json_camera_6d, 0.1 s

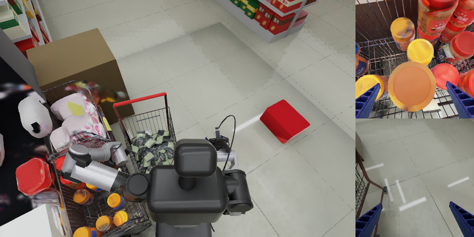R 260 133 1404, -11 -37 92, 99 -12 6, 103. L -477 351 1207, -60 58 55, -35 -81 47, 103. Camera 1485, 0 -51 -86
{"right": {"position": [0.260, 0.133, 1.404], "rotation": [-0.091, -0.920, -0.381, 0.990, -0.125, 0.065], "gripper": 0.103}, "left": {"position": [-0.477, 0.351, 1.207], "rotation": [-0.720, -0.091, -0.688, -0.347, -0.811, 0.470], "gripper": 0.103}}

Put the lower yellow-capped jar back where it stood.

{"right": {"position": [0.260, 0.133, 1.404], "rotation": [-0.091, -0.920, -0.381, 0.990, -0.125, 0.065], "gripper": 0.103}, "left": {"position": [-0.478, 0.366, 1.227], "rotation": [-0.717, -0.094, -0.691, -0.351, -0.808, 0.473], "gripper": 0.103}}
